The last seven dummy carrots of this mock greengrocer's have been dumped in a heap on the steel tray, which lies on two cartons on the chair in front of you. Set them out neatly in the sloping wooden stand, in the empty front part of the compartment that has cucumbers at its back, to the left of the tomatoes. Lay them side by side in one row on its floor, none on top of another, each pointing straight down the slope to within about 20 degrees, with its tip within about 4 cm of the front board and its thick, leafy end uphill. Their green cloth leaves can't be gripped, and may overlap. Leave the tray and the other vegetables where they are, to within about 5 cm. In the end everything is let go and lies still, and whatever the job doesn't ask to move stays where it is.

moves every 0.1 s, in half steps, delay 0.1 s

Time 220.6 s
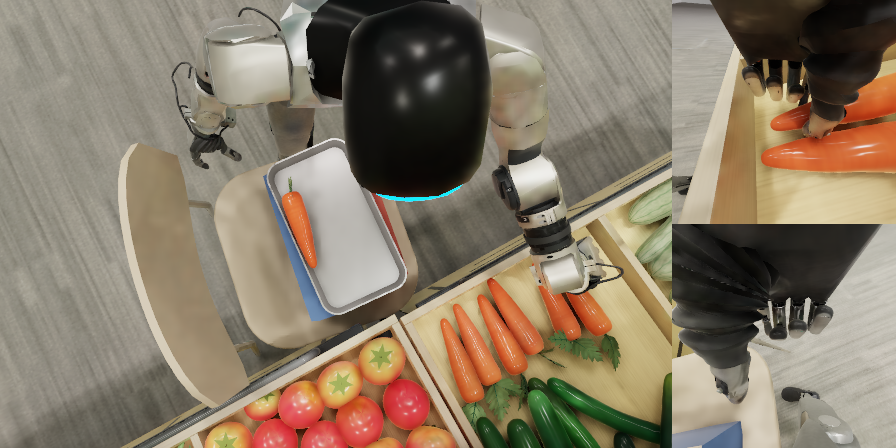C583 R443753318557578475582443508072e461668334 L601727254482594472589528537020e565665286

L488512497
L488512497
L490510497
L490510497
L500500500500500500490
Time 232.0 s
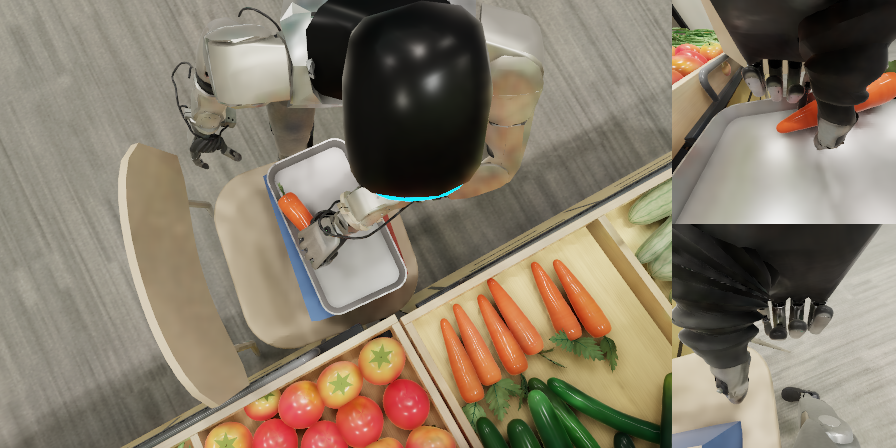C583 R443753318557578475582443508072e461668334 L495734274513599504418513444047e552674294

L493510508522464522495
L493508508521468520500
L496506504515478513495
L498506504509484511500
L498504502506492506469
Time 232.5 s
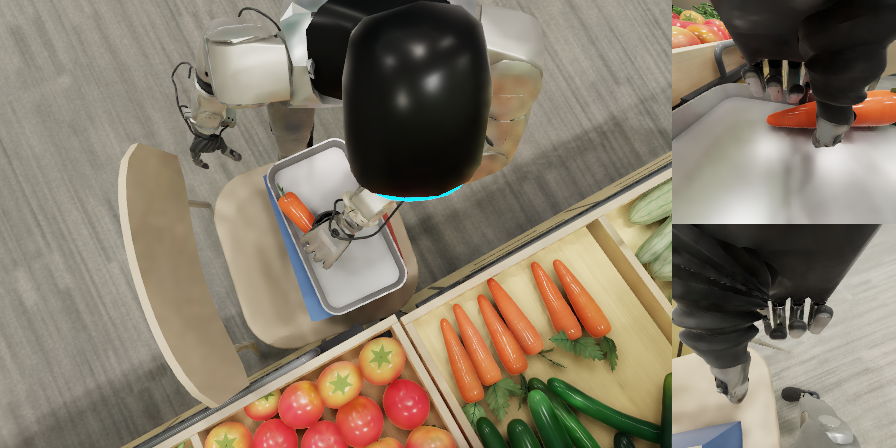C583 R443753318557578475582443508072e461668334 L494735276497598518431511428042e552676299

L498502504504496502471
L498502502504498500488
L498502502502498500492
L498502502502498500492
L500500502502498500492
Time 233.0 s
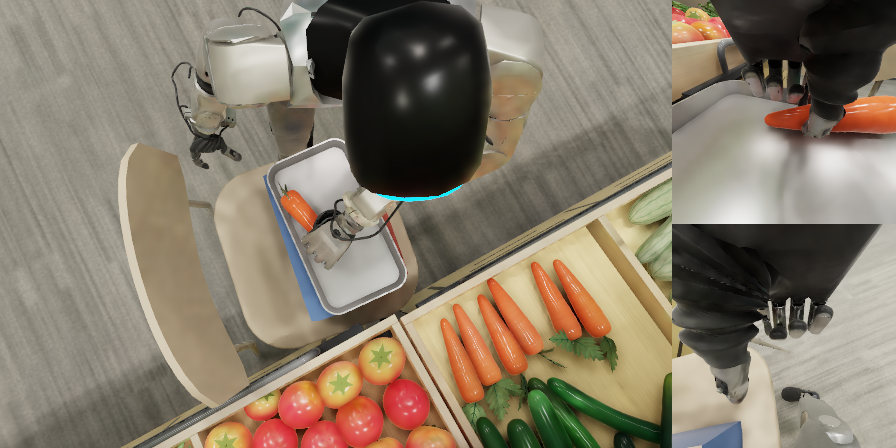C583 R443753318557578475582443508072e461668334 L493736276495598519433511427021e552676300

hold
hold
hold
hold
hold
hold
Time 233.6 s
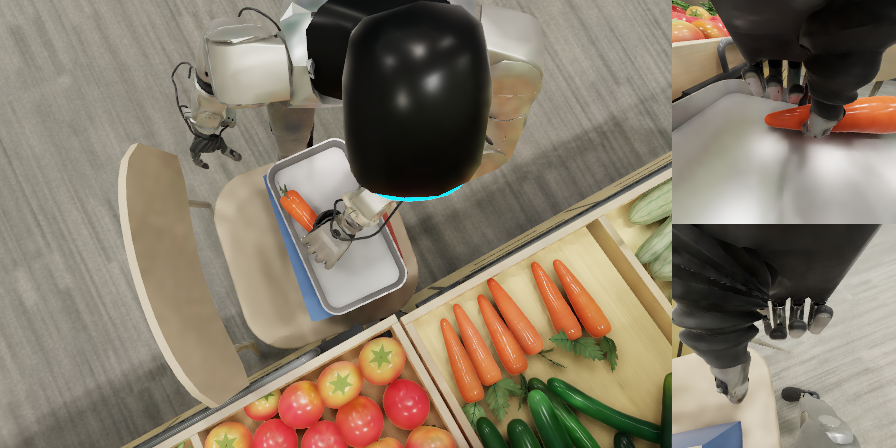C583 R443753318557578475582443508072e461668334 L493736276495598520433511426021e552676300

L508486507
L515470511
L534460506498486504490
L548456498496472506490
L563456489495452508490
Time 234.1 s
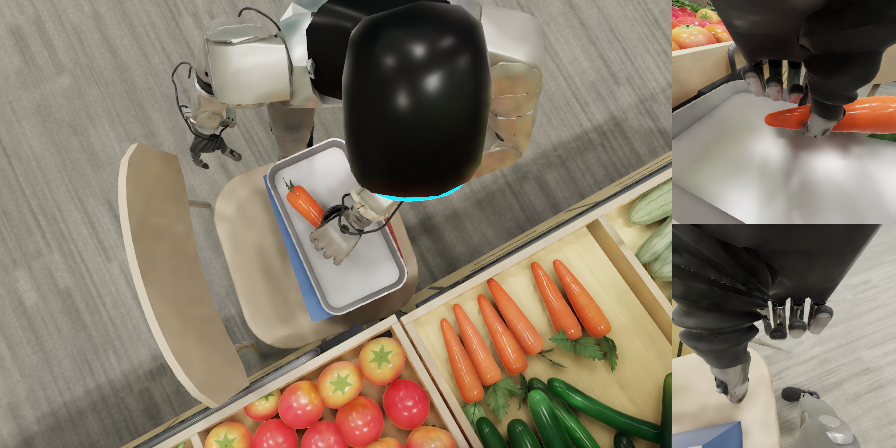C583 R443753318557578475582443508072e461668334 L498732278494597521437513423021e558676303

L572454477493440508490
L576454473493434510490
L580456470491432507490
L585458468491432507490
L586462470492432505490
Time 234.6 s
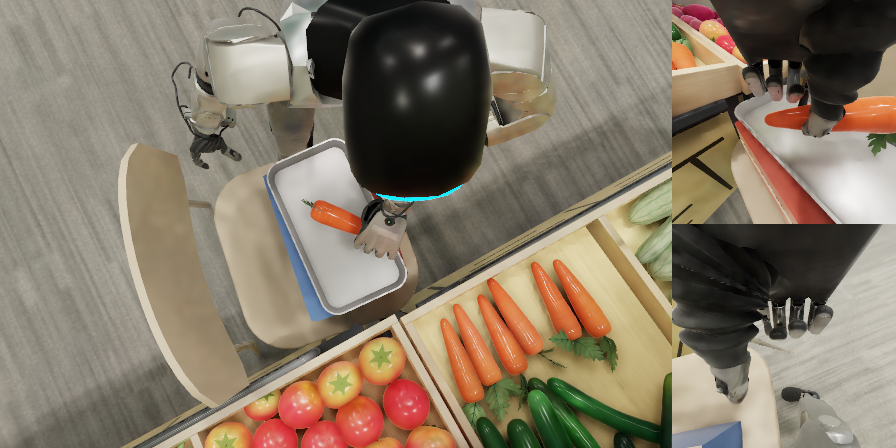C583 R443753318557578475582443508072e461668334 L514725277480597516477511403021e567674315

L588464470492432505490
L590468473494432506490
L592468475496432506490
L592470477496432506490
L592472477496432506490
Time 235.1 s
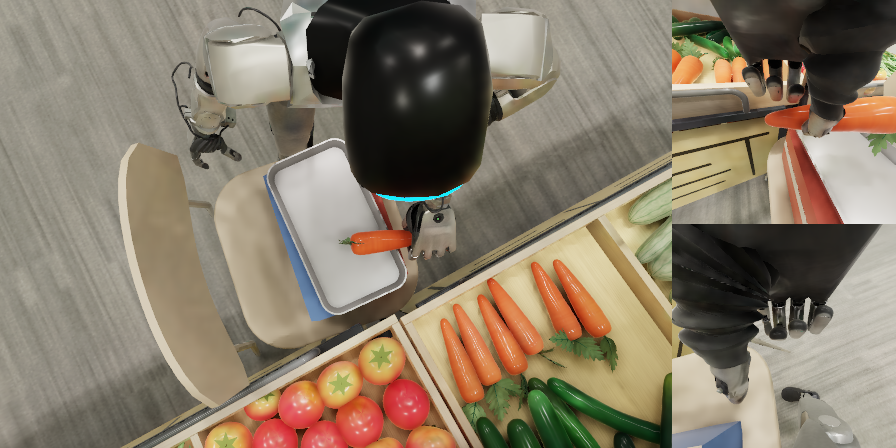C583 R443753318557578475582443508072e461668334 L533718272471596500527509404021e568673325

L594474479496432506490
L596476481498432506490
L598478481498432504490
L599482483498432504490
L599486485500434504490e470514494
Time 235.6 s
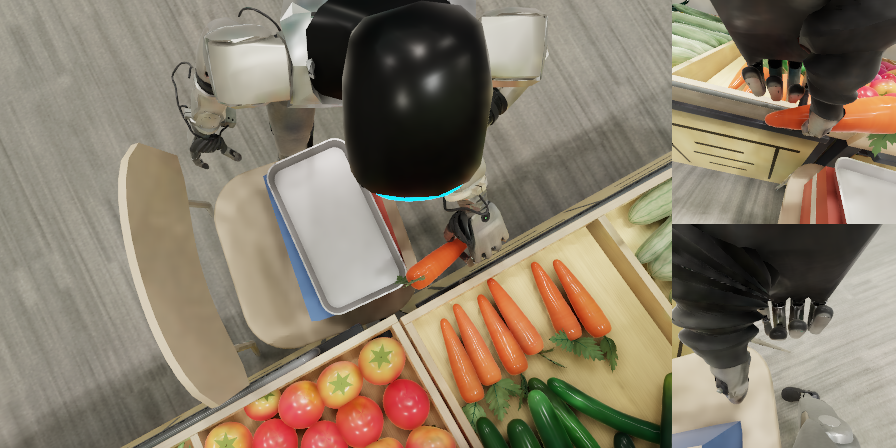C583 R443753318557578475582443508072e461668334 L552713268469594483570510429021e564673329

L601486485500434504490
L607486484500432500490
L611490488502430500490
L609494492502430502490
L607502496504432504490
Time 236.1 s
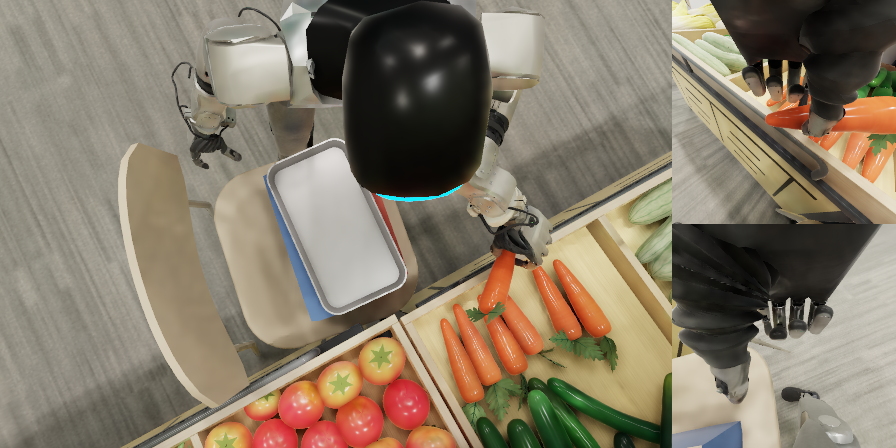C583 R443753318557578475582443508072e461668334 L572710263476591468594515470020e559676322

L605506496504432504490
L607512496506432504490e479502426
L608514498506432504490
L616520500506432500490
L614528500506434502490
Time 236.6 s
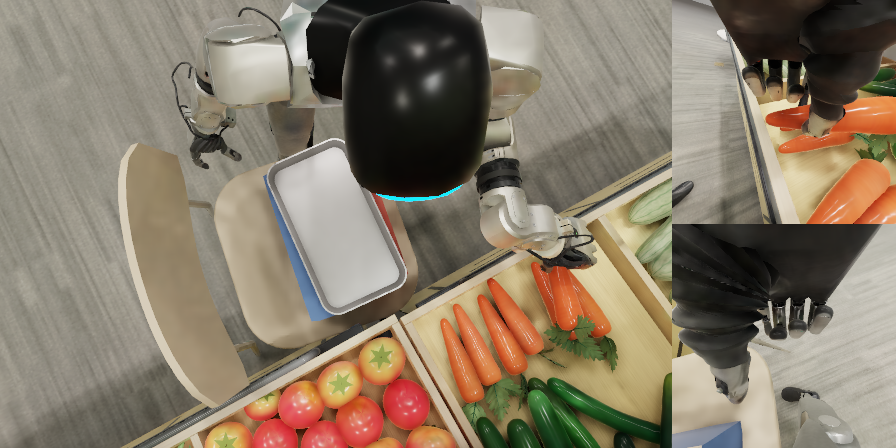C583 R443753318557578475582443508072e461668334 L592710258489590458596521519020e556677305

L594542503506450504490
L578548504508466505490
L552550506506486500490
L530548498
L516538497
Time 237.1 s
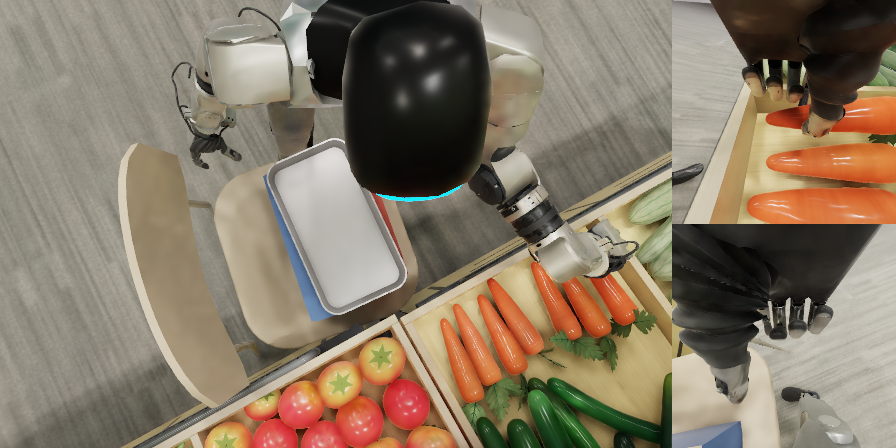C583 R443753318557578475582443508072e461668334 L609719259498591459585523548020e558671290

L515522491
L511508491
L509500491
L509492491
L509490493
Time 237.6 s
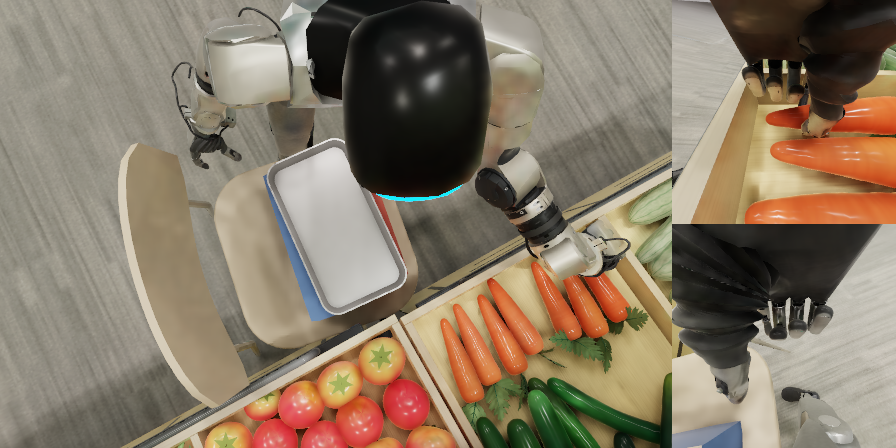C583 R443753318557578475582443508072e461668334 L610725259498591459584524548020e560669289

L509488491
L509488491
L507492492
L504494496
L502498498
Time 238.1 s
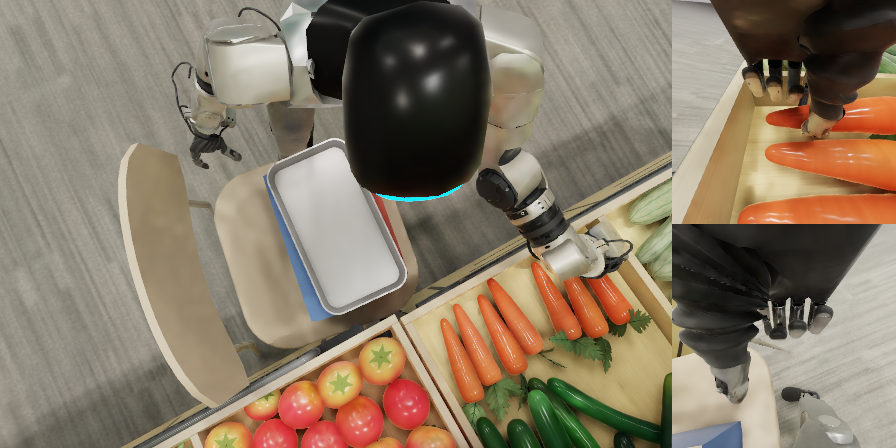C583 R443753318557578475582443508072e461668334 L611724258499591459585523547020e560669288

hold
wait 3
L504506502500498498490
L506512502500496498490
L504518502
L500522502498494502490
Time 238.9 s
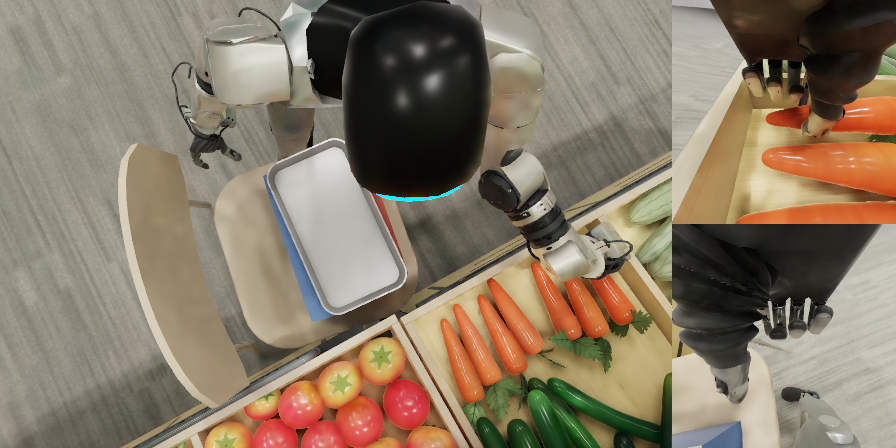C583 R443753318557578475582443508072e461668334 L612724258501591459586520548020e561668288

L498522502
L498520500
L496518500
L494516498
L494512500
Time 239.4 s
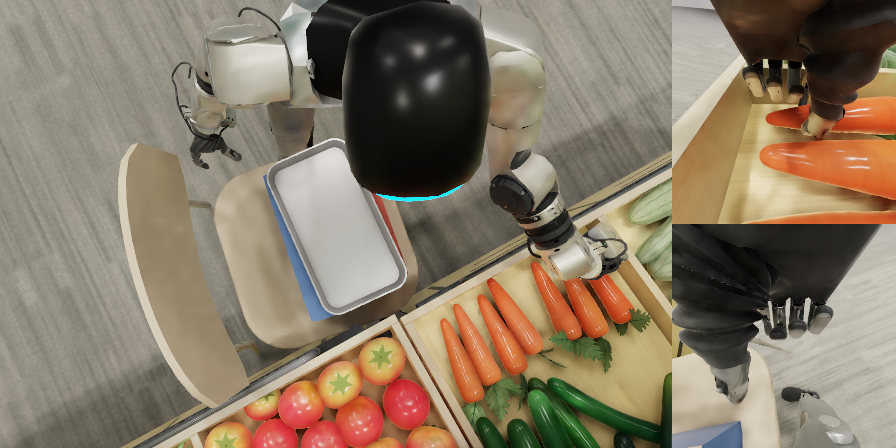C583 R443753318557578475582443508072e461668334 L613727258502591459585520549020e564666286

L494508500
L494504500
L496504502
L496504500
L496504500
L496504502
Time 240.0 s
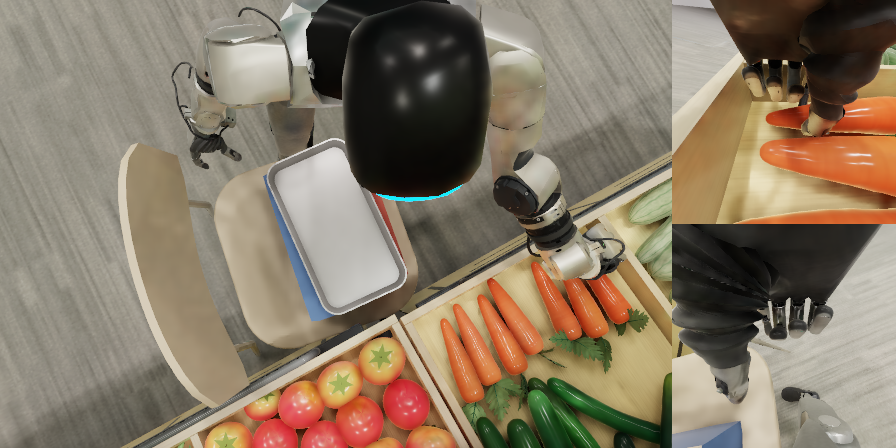C583 R443753318557578475582443508072e461668334 L612728258502591459585521549020e564666286

hold
hold
hold
hold
L500502500500500500514
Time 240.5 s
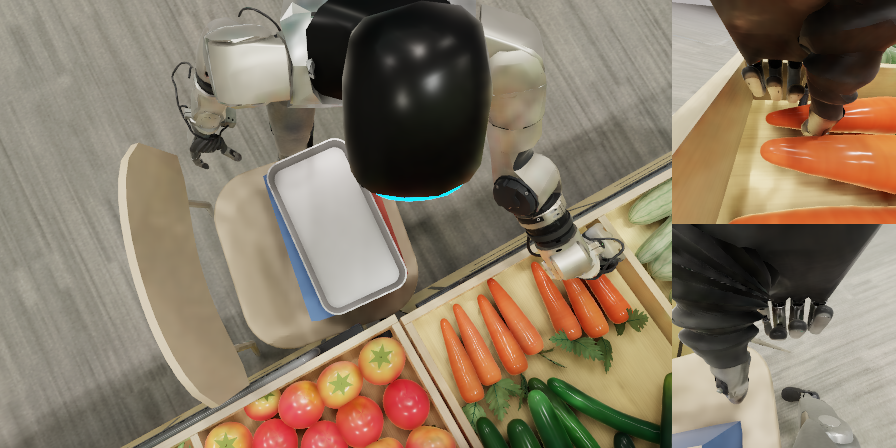C583 R443753318557578475582443508072e461668334 L612728258501591458584521549020e564666286

L502502500500500500506
L502502500500500500506
hold
L500500500500500500506
L500500500500500500505
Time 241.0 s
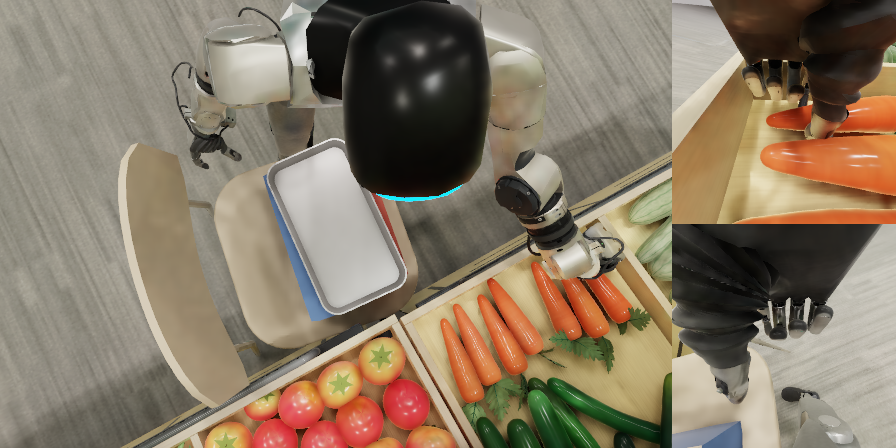C583 R443753318557578475582443508072e461668334 L612729258501591459584521549025e565665286

hold
hold
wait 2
L500492500
L500484500
L502460500
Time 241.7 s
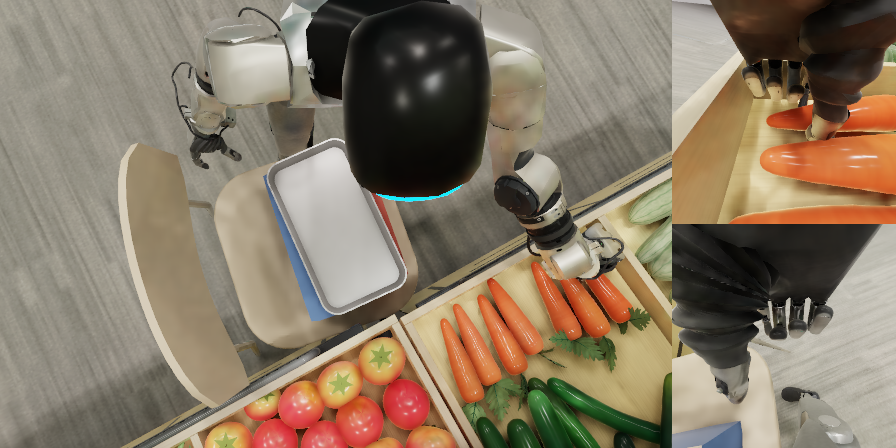C583 R443753318557578475582443508072e461668334 L612729258500591458584523550027e564666287

L508440503
L493422518502500494531
L480414533502500494531
L460412553500500496517
L455408565
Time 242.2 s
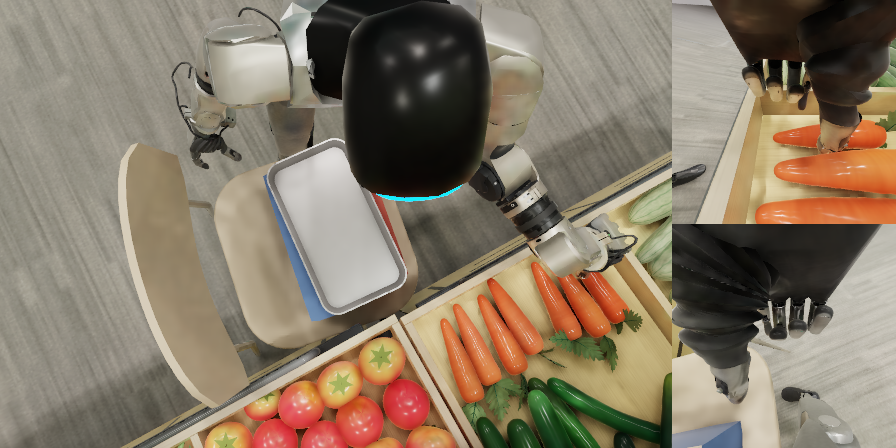C583 R443753318557578475582443508072e461668334 L609717262500591459584522550055e557672293

L444436580
L449456595499498492500
L482488575499496490500
L509510541497498492500
L513516513e476502504
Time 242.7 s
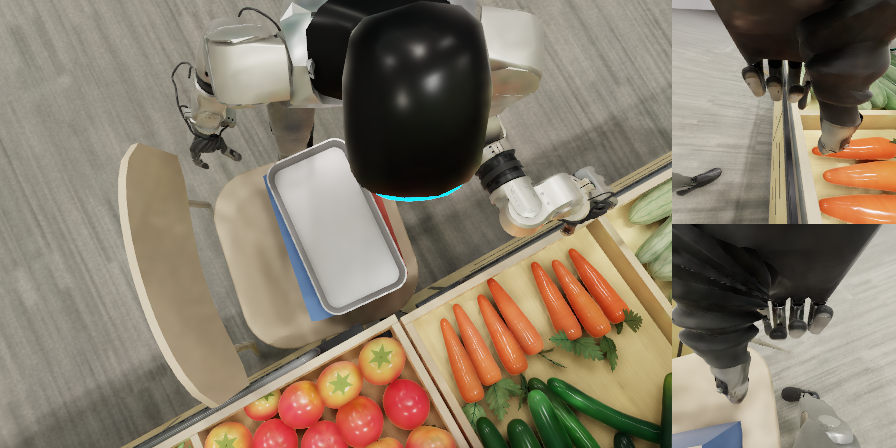C583 R443753318557578475582443508072e461668334 L600709278501591459585521549056e551678309

L505514510e478500498
L507500511
L509496513504496494500
L503498510
L503500510
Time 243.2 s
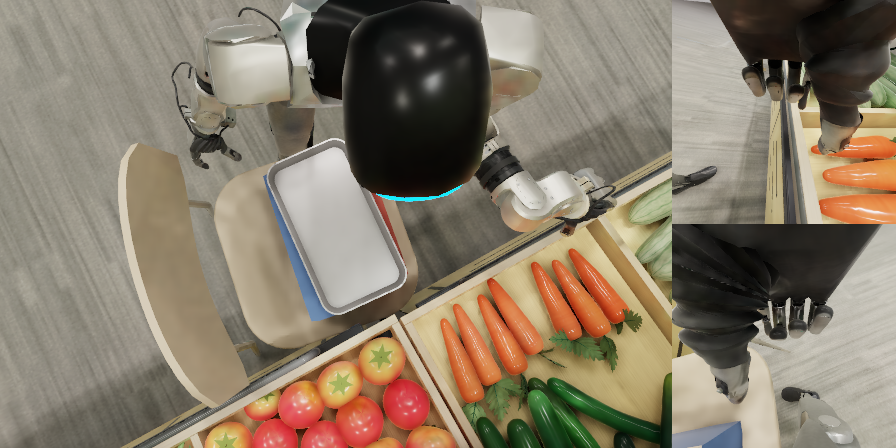C583 R443753318557578475582443508072e461668334 L600710278500590457585523548056e548678309

L503500510
L501502508
L500502504
hold
hold
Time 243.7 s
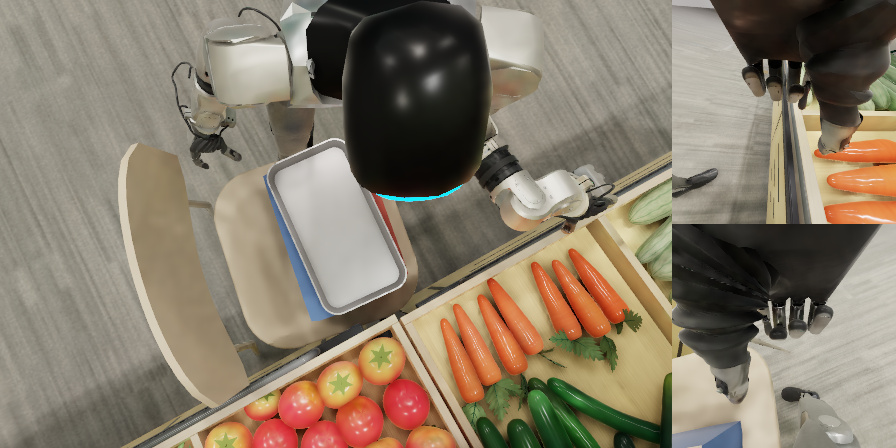C583 R443753318557578475582443508072e461668334 L601710280502591458584521549056e548678309

hold
hold
hold
hold
hold
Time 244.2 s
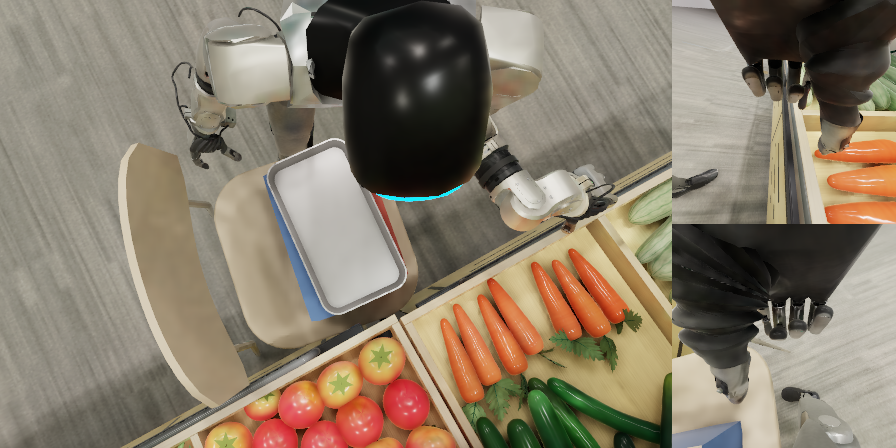C583 R443753318557578475582443508072e461668334 L601710280502591458584521549056e548678309

hold
hold
hold
hold
hold
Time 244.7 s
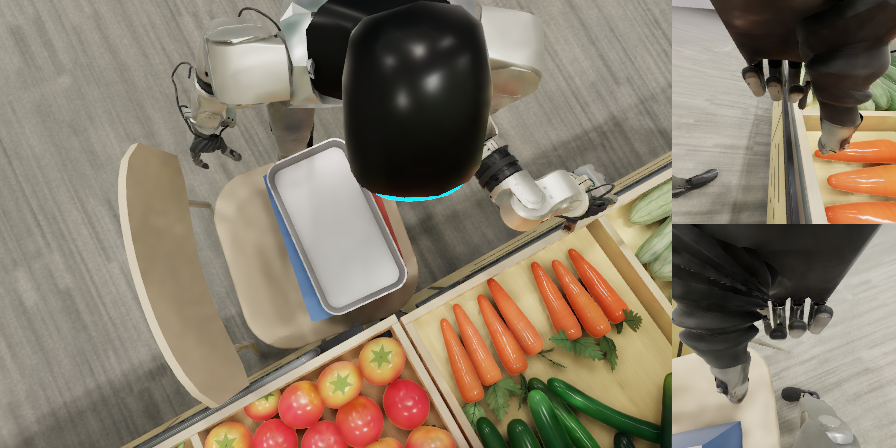C583 R443753318557578475582443508072e461668334 L601710280502591458584521549056e548678309

hold
hold
hold
hold
hold
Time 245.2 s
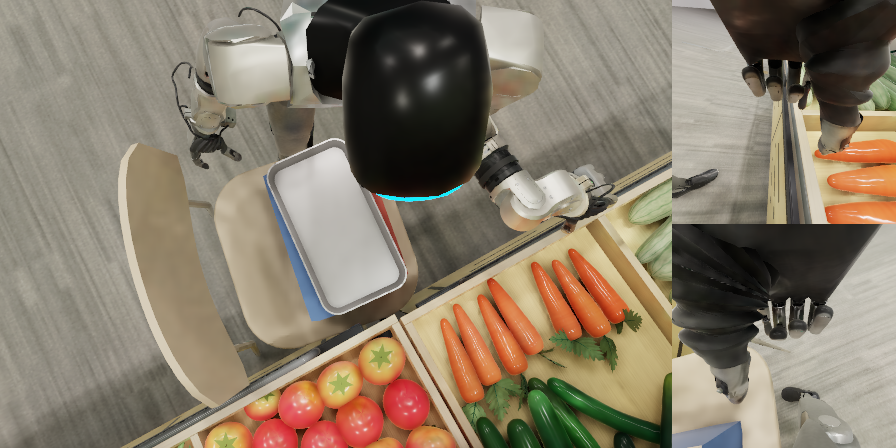C583 R443753318557578475582443508072e461668334 L601710280502591458584521549056e548678309

done
